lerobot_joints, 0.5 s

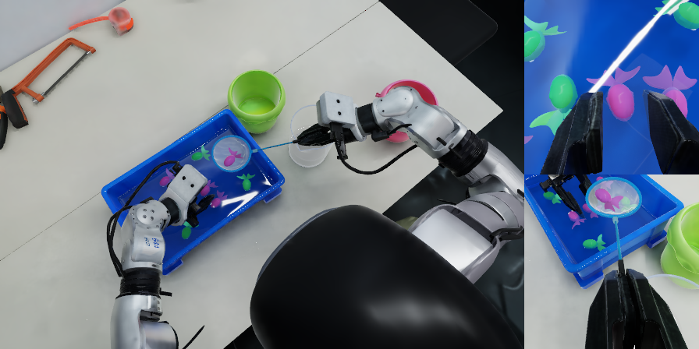R joints 7 -56 -21 -25 36 34 53, 239 -186 149, 51 66 -56, 79 -61 -1, 4. L joints -58 30 -54 32 -20 12 -49, 318 -3 32, 10 -71 -69, -99 -10 -3, 30. Camera 96 39 726, 24 -21 -95, -66 -75 0
{"right_j1.pos": 7.2, "right_j2.pos": -56.3, "right_j3.pos": -20.6, "right_j4.pos": -25.5, "right_j5.pos": 35.9, "right_j6.pos": 33.6, "right_j7.pos": 53.1, "right_grip.pos": 5, "left_j1.pos": -58.2, "left_j2.pos": 29.9, "left_j3.pos": -53.9, "left_j4.pos": 31.6, "left_j5.pos": -19.5, "left_j6.pos": 11.9, "left_j7.pos": -48.8, "left_grip.pos": 38}

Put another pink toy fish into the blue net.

{"right_j1.pos": 7.2, "right_j2.pos": -56.3, "right_j3.pos": -20.6, "right_j4.pos": -25.5, "right_j5.pos": 35.9, "right_j6.pos": 33.6, "right_j7.pos": 53.1, "right_grip.pos": 0, "left_j1.pos": -57.9, "left_j2.pos": 29.6, "left_j3.pos": -54.0, "left_j4.pos": 32.1, "left_j5.pos": -19.2, "left_j6.pos": 11.0, "left_j7.pos": -48.2, "left_grip.pos": 12}
